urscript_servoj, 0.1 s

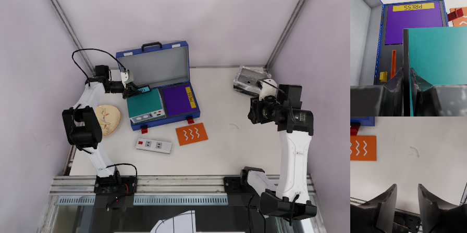R joints -9 58 78 -70 -17 -17, 220 -302 284, 67 19 -72, 26 -97 -1, 30. L joints 4 108 86 -42 67 68, 425 201 184, 26 -91 -33, -97 -23 -12, 7. Camera -179 -3 962, 50 3 -86, 0 -100 -3
servoj([-0.1564, 1.0062, 1.3667, -1.2132, -0.2880, -0.3052]) # right
rq_move(165) # right
servoj([0.0744, 1.8796, 1.5092, -0.7347, 1.1737, 1.1920]) # left
rq_move(234) # left

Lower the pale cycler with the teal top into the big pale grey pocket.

rq_move(164) # right
servoj([0.0762, 1.8659, 1.4779, -0.7027, 1.1777, 1.1859]) # left
rq_move(255) # left
